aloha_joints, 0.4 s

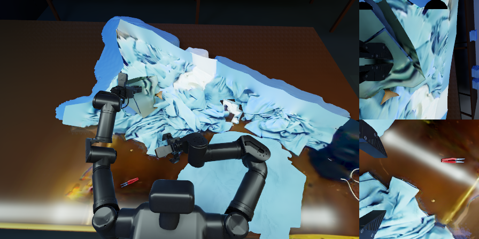R joints 87 -146 -99 -132 -30 70 48, 404 49 155, 25 36 -90, 84 37 39, 108. L joints 98 156 148 -50 28 62 -23, 793 251 242, 76 -27 -58, -33 -94 1, 10. Camera -99 -34 1185, 57 1 -82, 3 -100 1
[1.705, 2.716, 2.589, -0.877, 0.482, 1.078, -0.398, 0.09, 1.521, -2.552, -1.736, -2.311, -0.523, 1.227, 0.838, 1.00]

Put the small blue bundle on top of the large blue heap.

[1.703, 2.717, 2.587, -0.873, 0.482, 1.078, -0.401, 0.00, 1.521, -2.552, -1.736, -2.311, -0.523, 1.227, 0.838, 1.00]
